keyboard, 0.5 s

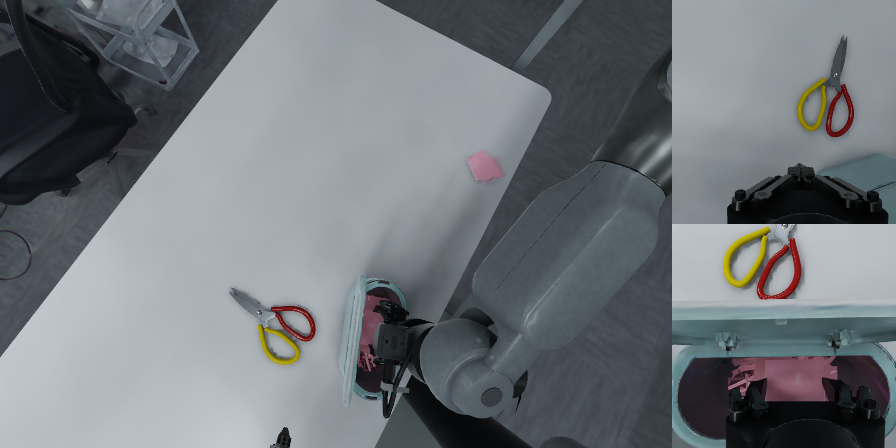R 90 689 -59, -21 98 3, 14 0 99, 65. L -66 584 -205, 3 96 27, 34 -27 90, 0. Camera 762, 2 98 21, 100 -2 0

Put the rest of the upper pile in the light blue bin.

R> a3 f13 x7
